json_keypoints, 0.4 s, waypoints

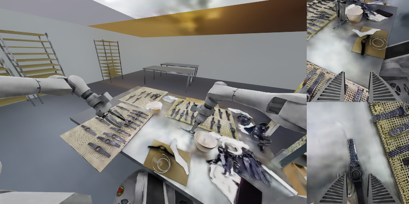R 443 -320 54, 13 11 -99, 70 -72 1, 49. L 345 226 193, -5 -67 -74, -100 8 -1, 57. Base. Camera -120 25 613, 87 -1 -49, 1 -100 3
{"right": {"points": [428.1, -334.0, 172.2, 419.2, -295.6, 53.7, 467.3, -345.0, 54.2]}, "left": {"points": [350.8, 306.8, 282.2, 306.3, 229.6, 193.1, 382.9, 223.2, 193.6]}, "base": [0.0, 0.0, 0.000]}

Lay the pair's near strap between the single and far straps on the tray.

{"right": {"points": [425.4, -334.3, 140.6, 419.8, -299.0, 22.0, 461.9, -343.1, 22.6]}, "left": {"points": [350.8, 306.7, 282.3, 305.8, 229.7, 193.2, 383.2, 223.3, 193.5]}}
